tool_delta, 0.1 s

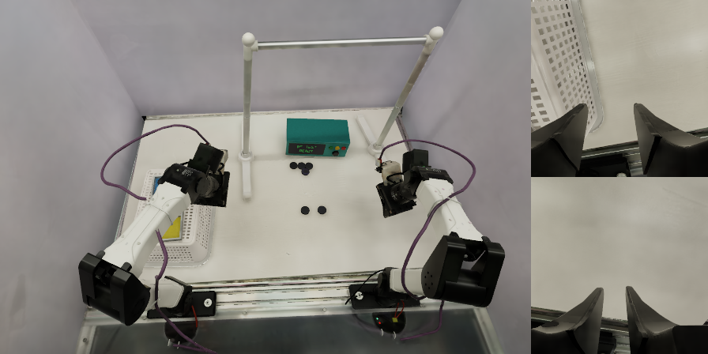R 384 825 362, -7 97 23, 95 0 30, 22. L -161 756 370, 6 91 40, 99 -2 -11, 40. Camera 926, -1 86 52, 100 1 0

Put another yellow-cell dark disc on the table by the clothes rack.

R500500500500500500499 L460408485508494486499
